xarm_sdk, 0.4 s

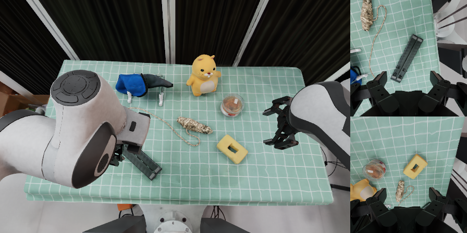R 406 -291 233, 6 34 -94, -100 9 -3, 85. L 343 135 254, -1 0 -100, -98 20 1, 85. Camera 199 -15 845, 36 1 -93, 2 -100 0
right.set_servo_cartesian([405.5, -291.0, 233.3, -178.3, 19.9, -94.7])
right.set_gripper_position(849)
left.set_servo_cartesian([342.8, 135.1, 254.3, 179.5, 0.2, -101.7])
left.set_gripper_position(849)

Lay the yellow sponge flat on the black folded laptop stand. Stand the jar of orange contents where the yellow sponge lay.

right.set_servo_cartesian([454.0, -312.9, 189.8, -177.6, 28.9, -96.7])
left.set_servo_cartesian([352.8, 71.6, 222.5, 178.9, -0.5, -105.8])
